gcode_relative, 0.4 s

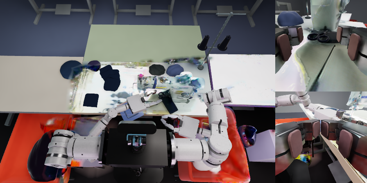R 289 -187 102, 36 92 -17, 93 -36 0, 17. L 520 -171 42, 42 -90 -14, -91 -42 0, 94. Camera -129 -10 1393, 46 2 -89, 2 -100 -1

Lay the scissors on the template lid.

T2 G91 G1 X4.1 Y-1.3 Z-0.4 A-0.1 B0.1 C0.1 S94.3
